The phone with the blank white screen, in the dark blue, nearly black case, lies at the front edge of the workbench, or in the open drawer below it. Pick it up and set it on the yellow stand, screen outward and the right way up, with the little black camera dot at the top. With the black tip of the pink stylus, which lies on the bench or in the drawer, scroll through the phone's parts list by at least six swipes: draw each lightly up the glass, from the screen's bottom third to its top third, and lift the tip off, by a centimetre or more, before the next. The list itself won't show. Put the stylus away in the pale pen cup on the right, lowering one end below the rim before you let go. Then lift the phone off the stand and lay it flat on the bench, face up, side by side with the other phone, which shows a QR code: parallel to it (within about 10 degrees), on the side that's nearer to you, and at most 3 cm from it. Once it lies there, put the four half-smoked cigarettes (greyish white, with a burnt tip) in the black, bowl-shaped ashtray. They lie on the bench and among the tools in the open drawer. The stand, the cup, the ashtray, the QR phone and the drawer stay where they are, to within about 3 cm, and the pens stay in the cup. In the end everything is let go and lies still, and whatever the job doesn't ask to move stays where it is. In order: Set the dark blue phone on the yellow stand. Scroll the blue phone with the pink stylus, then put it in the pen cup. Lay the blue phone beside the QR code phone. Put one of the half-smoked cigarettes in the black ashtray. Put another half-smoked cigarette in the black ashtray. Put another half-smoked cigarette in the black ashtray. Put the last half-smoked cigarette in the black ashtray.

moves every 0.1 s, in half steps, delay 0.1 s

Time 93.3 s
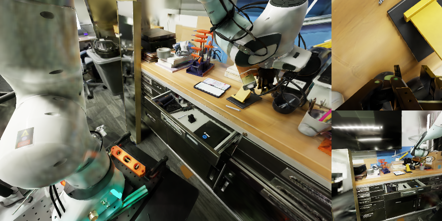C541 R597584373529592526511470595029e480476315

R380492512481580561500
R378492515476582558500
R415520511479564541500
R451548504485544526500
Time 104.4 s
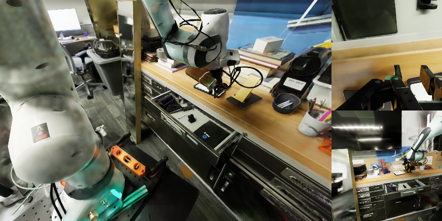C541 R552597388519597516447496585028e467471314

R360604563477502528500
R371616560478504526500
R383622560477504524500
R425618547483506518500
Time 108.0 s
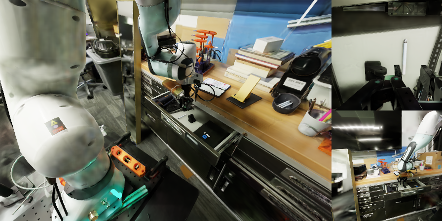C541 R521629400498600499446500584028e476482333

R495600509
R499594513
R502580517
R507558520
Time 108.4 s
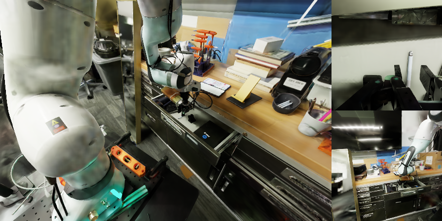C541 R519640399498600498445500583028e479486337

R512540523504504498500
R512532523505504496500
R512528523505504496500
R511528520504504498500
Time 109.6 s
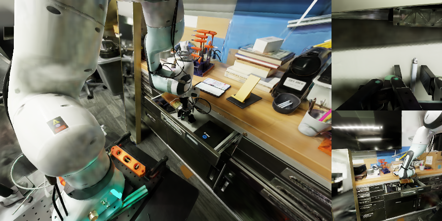C541 R519645399498600498445500583028e482490340

R508520518504504498472
R508518518504504498475
R508518518504504498484
R507518516502504497493
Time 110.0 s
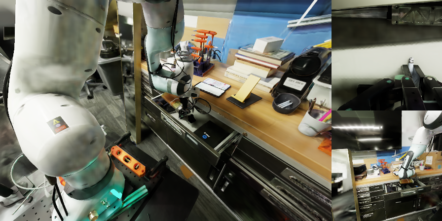C541 R519646400498600499445500584006e482490341

R504518509501502498494
R502518508501502498494
R500518504500500500494
R496518502
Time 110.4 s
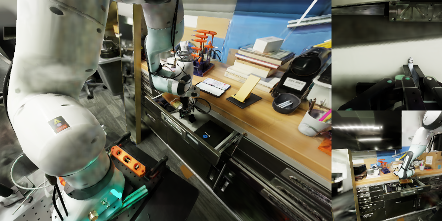C541 R521646401500600500446500584005e482491341

R495518501
R493518500
R491518499
R491492499
R492466498
R492428491500500500494
R494388483
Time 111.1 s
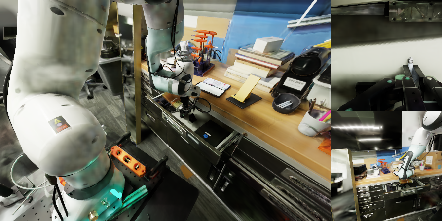C541 R521645402500600500446500584005e481490341

R499344453503504495494
R501314422503504490494
R521306395505506487494
R541310381507506483494
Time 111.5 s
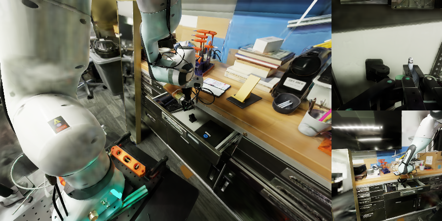C541 R525629401505600503447500585005e475482333

R575334382509506480494
R600358389510504478494
R624390405510502478494
R640412421510500478494
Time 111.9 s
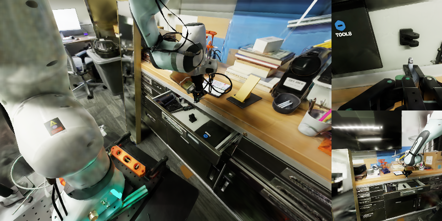C541 R543603387518598509453500589005e466471316

R650426436513500477494
R659432448514500476494
R666434457514500476494
R670438461516500477494
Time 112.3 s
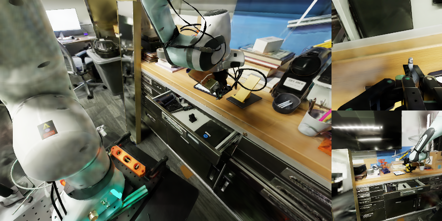C541 R564594379530594515456500590005e467470312

R677448468513500477494
R683454471513500477494
R688464479511502476494
R691472485511502476494
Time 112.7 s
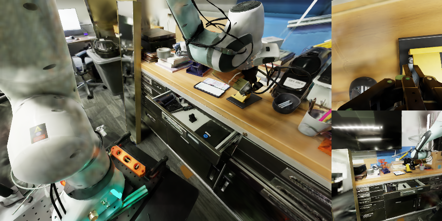C541 R593584373543588521459498591005e476475314

R695482494509502475494
R698488501509504475494
R683508506507504479494
R666524508506502481494
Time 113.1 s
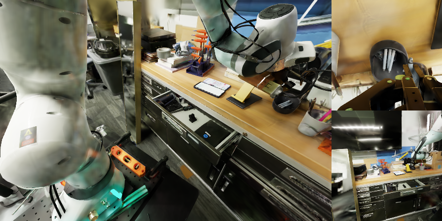C541 R616582371553582522462499593005e488482317

R616546511505500487494
R573560510505498491494
R539554509503496495494
R520542505
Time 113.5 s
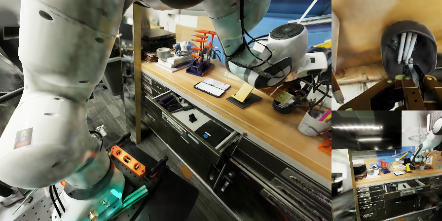C541 R632593372558578522464500593005e500494321

R513514501
R511494497
R509482496
R507480495
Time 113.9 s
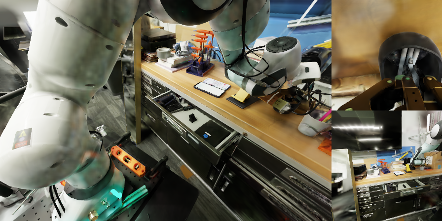C541 R633597372559578523464500593005e503498322

R505482496
R503484495
R503486495
R500488496
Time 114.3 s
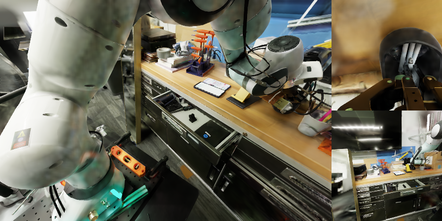C541 R634596372559577524464499593005e503498322

R497492498
R494494499
R493496500
R493498500
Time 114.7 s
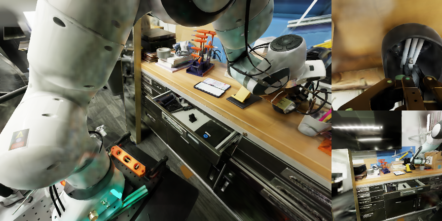C541 R635594372559577524463499593005e504497321

R492500498
R493502496
R493504496
R493504496
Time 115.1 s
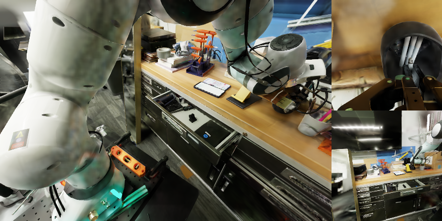C541 R635594372559577525462499593005e503497321

R495502497
R497500498
hold
hold
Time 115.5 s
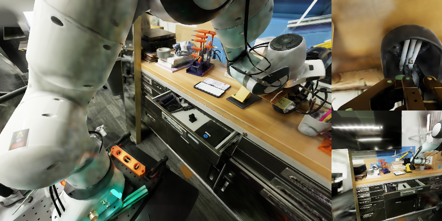C541 R634594372559577524462499593005e503497321

hold
hold
hold
R502502501500502500514
R503502499500502500511
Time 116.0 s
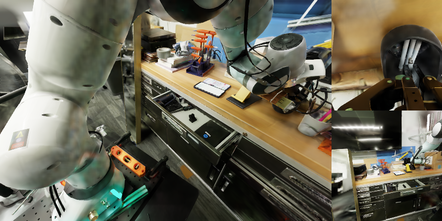C541 R634594372559577524462499593006e503497321

R502500501500502500510
R502500501
hold
hold
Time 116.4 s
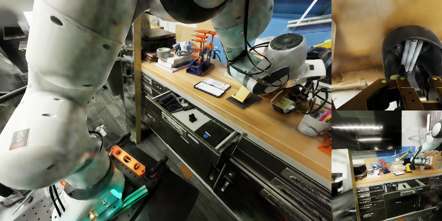C541 R634594371559577524463500593016e503497321

hold
hold
hold
hold
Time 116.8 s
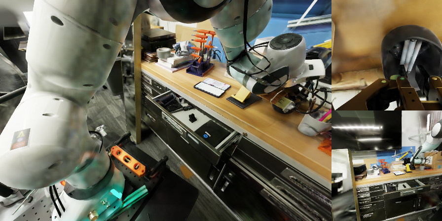C541 R634594372559577524463500593016e503497321

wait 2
R502502501
R489480496
R475458491
R461430487498498503500
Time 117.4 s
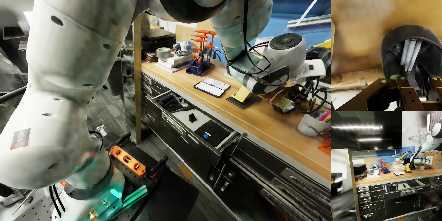C541 R634594372559577524463499593016e502496321

R445410483495498509500
R437388485492500523540
R434376490486500533540
R439376493484500539540
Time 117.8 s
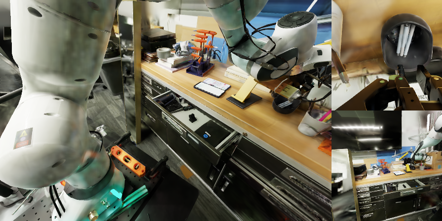C541 R628580371552583522463499593028e495488319

R451382497483500538540
R474424497488500525540
R496464495490500513539
R509500496494500503531
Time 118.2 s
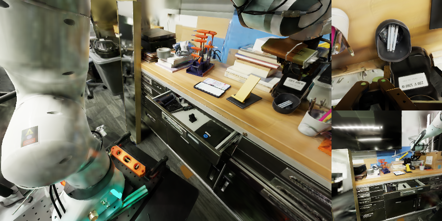C541 R620563371537591518463497593062e488481317

R514516496493500500522
R514516499494500499514
R514512499495500497505
R515506502
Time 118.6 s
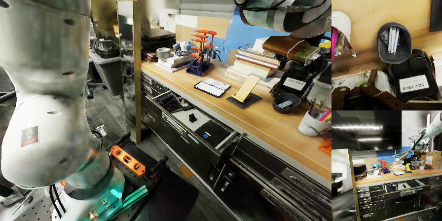C541 R621565370536592516464498593084e488482317

R512500503
R508498502
R504496500
hold
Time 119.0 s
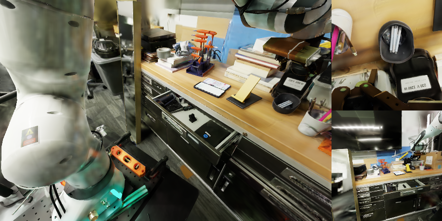C541 R622565370537592515464500593084e489483318

hold
hold
hold
hold
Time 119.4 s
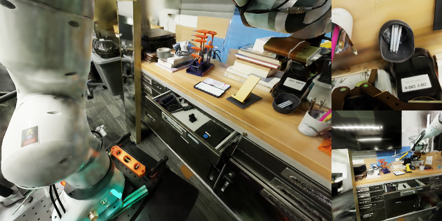C541 R622565370537592515464500593084e489483318

hold
hold
hold
hold
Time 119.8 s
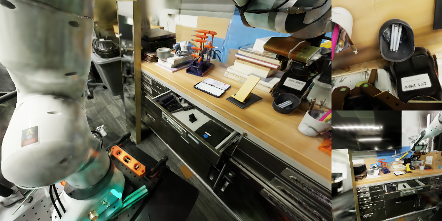C541 R622565370537592515464500593084e489483318

hold
hold
hold
hold
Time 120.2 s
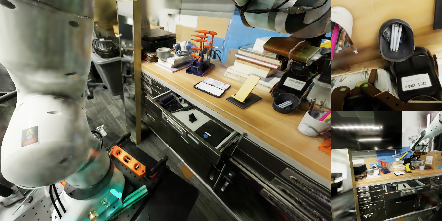C541 R622565370537592515464500593084e489483318

done
